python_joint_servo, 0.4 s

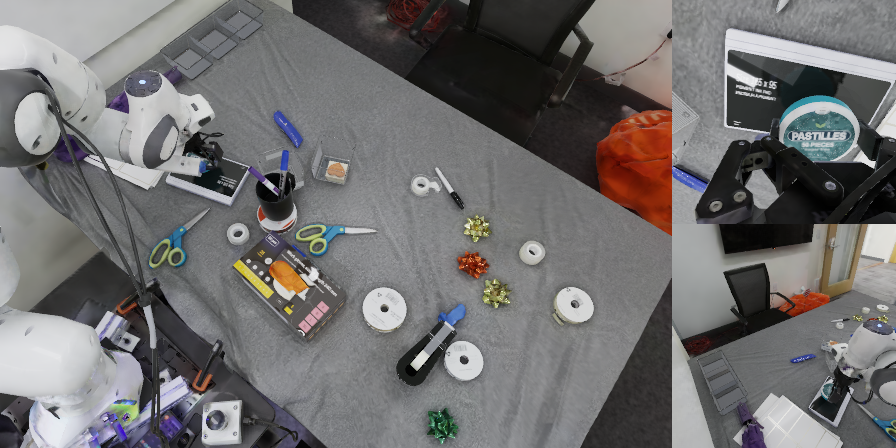R joints 32 26 -3 -133 6 170 -7, 494 267 65, 16 9 -98, -48 88 0, 78. Camera 193 -443 1052, 35 29 -89, 64 -77 0
arm.servo_j([0.566, 0.458, -0.057, -2.318, 0.111, 2.964, -0.124])
arm.gripper.move(0.078)

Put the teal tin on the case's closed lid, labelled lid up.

arm.servo_j([0.574, 0.453, -0.052, -2.346, 0.115, 2.988, -0.118])
arm.gripper.move(0.038)
